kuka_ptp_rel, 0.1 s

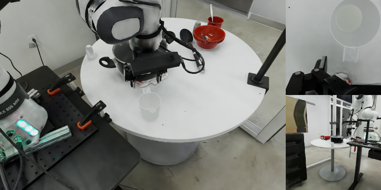R joints -30 16 6 -153 -10 170 -73, 377 -150 119, 0 0 -100, -85 52 0, 88. Camera 59 -467 582, 45 47 -76, 69 -72 -4

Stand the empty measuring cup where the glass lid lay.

PTP_REL {A1 0.75, A2 1.43, A3 -0.59, A4 0.50, A5 -0.26, A6 0.95, A7 0.97}
GRIP(87.8)
